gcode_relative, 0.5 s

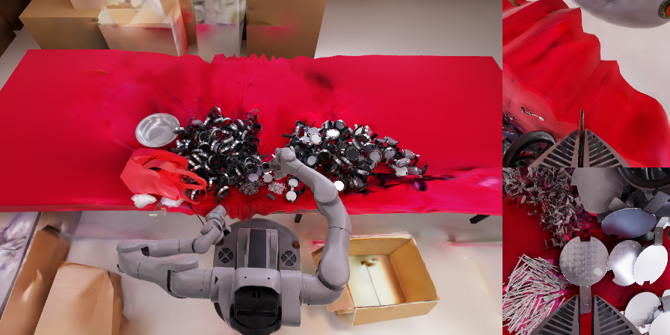R 675 -89 28, 22 5 -97, 95 19 23, 13. L 469 217 21, 68 7 -73, -52 75 -41, 2. Camera -147 3 1425, 53 3 -85, 5 -100 0

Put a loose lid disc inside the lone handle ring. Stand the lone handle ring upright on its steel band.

T1 G91 G1 X-9.5 Y-1.2 Z10.6 A0.0 B0.0 C0.0 S3.6
T2 G91 G1 X0.0 Y0.0 Z0.0 A0.0 B0.0 C0.0 S0.0
